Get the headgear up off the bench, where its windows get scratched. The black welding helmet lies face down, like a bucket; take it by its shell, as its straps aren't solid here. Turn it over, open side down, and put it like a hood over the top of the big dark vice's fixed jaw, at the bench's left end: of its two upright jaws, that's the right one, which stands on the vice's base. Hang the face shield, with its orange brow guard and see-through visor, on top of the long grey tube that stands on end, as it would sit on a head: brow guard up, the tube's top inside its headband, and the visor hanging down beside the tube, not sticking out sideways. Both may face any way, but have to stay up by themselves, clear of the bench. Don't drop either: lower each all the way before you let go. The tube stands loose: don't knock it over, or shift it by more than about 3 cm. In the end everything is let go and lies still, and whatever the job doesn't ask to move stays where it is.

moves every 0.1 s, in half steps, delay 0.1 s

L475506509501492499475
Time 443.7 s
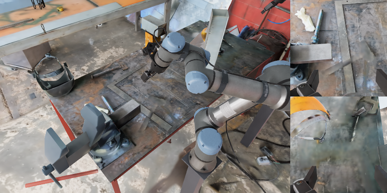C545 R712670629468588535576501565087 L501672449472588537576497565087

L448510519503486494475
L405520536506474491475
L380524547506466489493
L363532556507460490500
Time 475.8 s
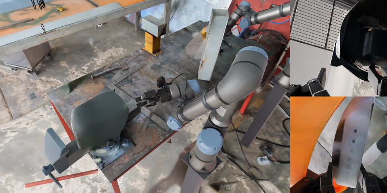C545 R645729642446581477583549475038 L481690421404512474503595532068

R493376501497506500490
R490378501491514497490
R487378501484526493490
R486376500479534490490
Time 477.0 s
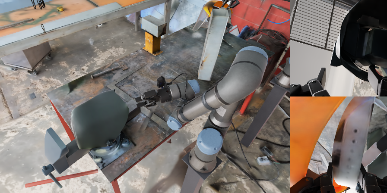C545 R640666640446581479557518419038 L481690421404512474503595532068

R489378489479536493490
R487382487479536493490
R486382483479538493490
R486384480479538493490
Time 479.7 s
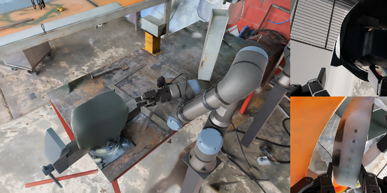C545 R623614604451586482467463413038 L481690421404512474503595532068

R468498413504496499490
R468498413504496499490
R470498414504496499490
R468498415504496499490
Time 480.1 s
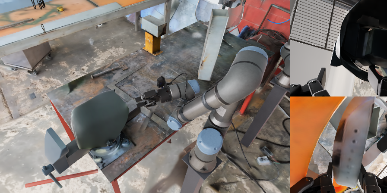C545 R617614588453586483469466411038 L481690421404512474503595532068

R473512425504496499490
R476520434507498499490
R483540449508500497490
R484546456511500497490
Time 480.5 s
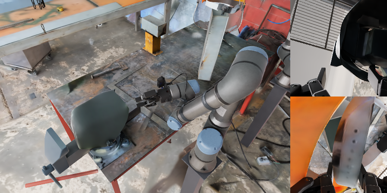C545 R612617574454588485470469410038 L481690421404512474503595532068

R488552463511500497490
R488552463511500497490
R491548469507500499490
R493544476
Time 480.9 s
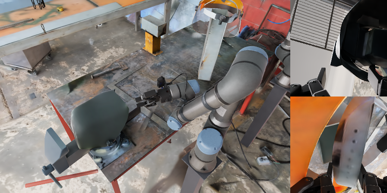C545 R610626567456589492470476408038 L481690421404512474503595532068

R494538483
R496538487
R496536487
R497536489
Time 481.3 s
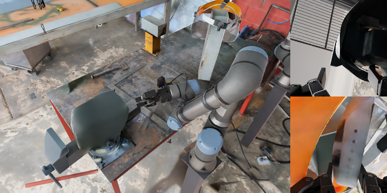C545 R609633564456589492470477408038 L481690421404512474503595532068

R497522492
R500510497
hold
hold
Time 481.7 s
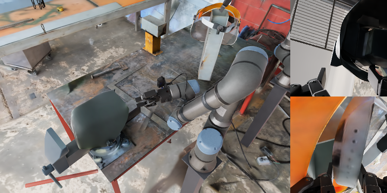C545 R608637563456589492470477408038 L481690421404512474503595532068

hold
R500502500
R500504500
R500506500
R500506500
R500506500
hold
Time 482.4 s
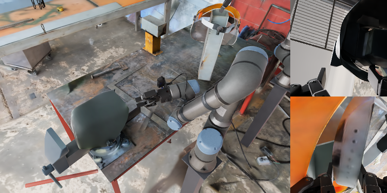C545 R608638563456589492470477408038 L481690421404512474503595532068

R500504500
R500504500
R500506500
R500504500
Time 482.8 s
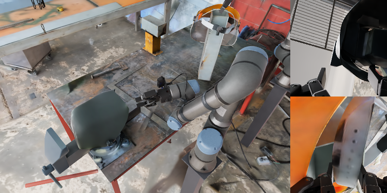C545 R608639563456589492470477408038 L481690421404512474503595532068

R500506500
R500500500
hold
hold
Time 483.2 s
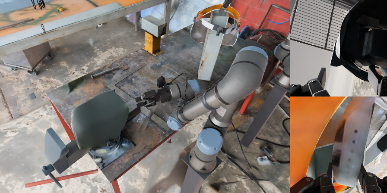C545 R608639563455589492470477408038 L481690421404512474503595532068

hold
hold
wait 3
R500500500500500500525
R500498500500500500525
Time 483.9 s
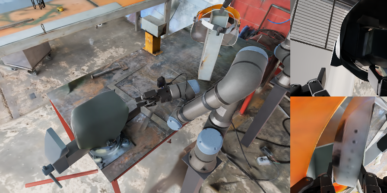C545 R608639563456589492470477408038 L481690421404512474503595532068

R500498500500500500525
R501498501500500500518
R501500501500500500505
R503500500
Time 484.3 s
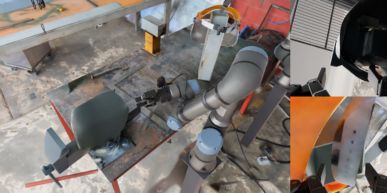C545 R608639563456589492470477408063 L481690421404512474503595532068

R503498500
hold
R513474501
R524452504
R528440505
R527446507
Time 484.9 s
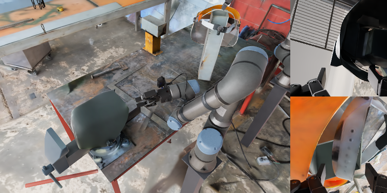C545 R611634563456589492470477408063 L481690421404512474503595532068

R521458504
R517468503
R509484503
R504492501
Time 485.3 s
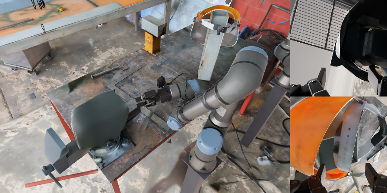C545 R615626564456589492470477408063 L481690421404512474503595532068

hold
hold
hold
hold
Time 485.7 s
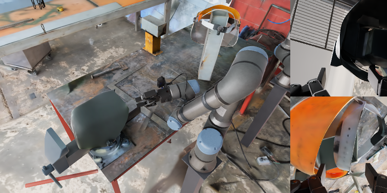C545 R615626564455589492470477408063 L481690421404512474503595532068

hold
hold
hold
hold
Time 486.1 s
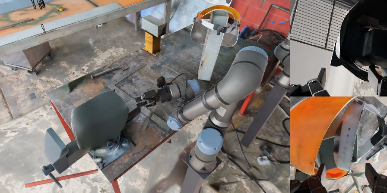C545 R615626564456589492470477408063 L481690421404512474503595532068

hold
hold
hold
hold
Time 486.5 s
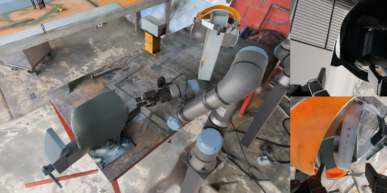C545 R615626564456589492470477408063 L481690421404512474503595532068

done
